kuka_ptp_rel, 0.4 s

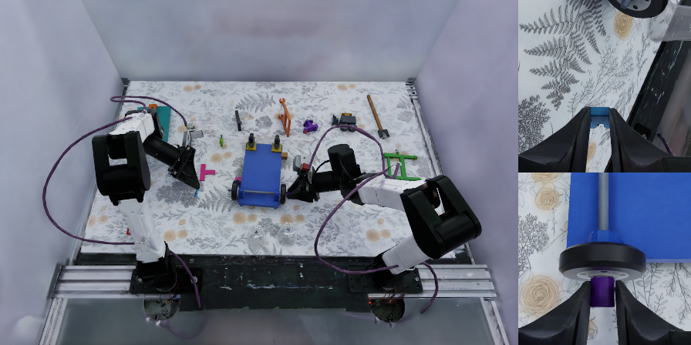R joints 26 87 33 14 -52 -32, 243 -52 67, 8 91 -40, 100 -9 -2, 17. L joints 7 117 82 -85 49 59, 269 231 84, -22 -80 -57, -50 -41 76, 13. Camera -194 36 937, 50 1 -86, 0 -100 -1

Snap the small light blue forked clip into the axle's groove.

R: GRIP(0.0)
L: PTP_REL {A1 0.12, A2 0.08, A3 -2.74, A4 -1.44, A5 6.18, A6 18.45}
L: GRIP(0.0)
